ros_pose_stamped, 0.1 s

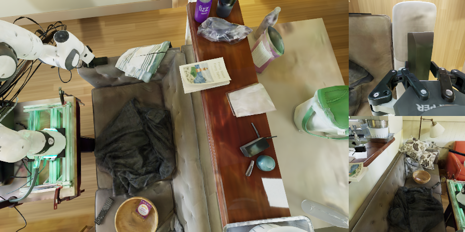R 221 523 297, 0 17 -99, 0 99 17, 54. Camera 681 -138 1354, 3 21 -98, 99 -13 0
pose: {position: {x: 0.2211, y: 0.5234, z: 0.2972}, orientation: {x: 0.000, y: 0.996, z: 0.086, w: 0.002}}
gripper: {position: 0.0540}

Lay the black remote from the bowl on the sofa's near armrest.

pose: {position: {x: 0.2210, y: 0.5232, z: 0.2975}, orientation: {x: 0.000, y: 0.996, z: 0.086, w: 0.002}}
gripper: {position: 0.0200}
